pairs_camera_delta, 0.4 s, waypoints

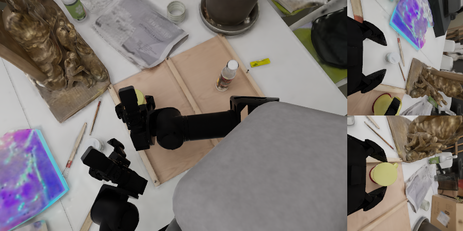R -152 -63 869, -21 -47 86, 96 -28 8, 86. L -266 135 812, -59 -20 78, 55 -81 21, 84. Camera 898, 0 -26 -97

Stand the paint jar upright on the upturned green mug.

R: position x=+2 y=-1 z=+1 rotation rx=+0.2 ry=+0.4 rz=-0.1 grip=+7 | L: position x=+0 y=+0 z=+0 grip=+1
